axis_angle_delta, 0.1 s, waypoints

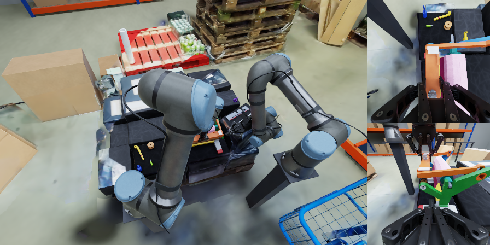R 334 -178 133, 0 87 -50, 100 1 0, 0. L 312 29 195, 1 25 -97, 100 0 1, 37. Camera -264 245 1146, 59 -12 -79, -22 -98 -1

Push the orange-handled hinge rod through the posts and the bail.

right position: 0.0 0.1 0.0; rotation: 0.12 0.36 0.93 0.3
left position: 0.0 0.1 -0.5; rotation: -0.29 0.96 -0.06 0.2; gripper: 0.0
